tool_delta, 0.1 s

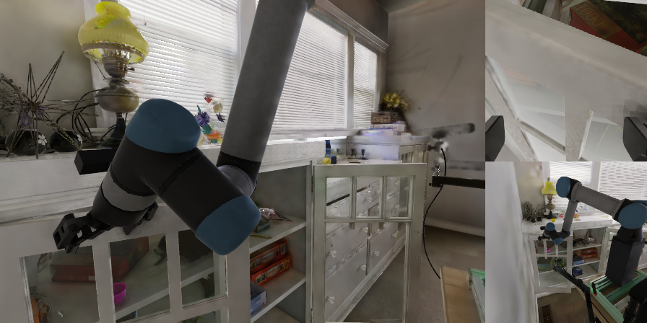R -258 176 406, -60 67 45, 60 0 80, 85. Camera 421, 0 11 99, 100 2 0

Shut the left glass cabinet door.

R504513509510507492501
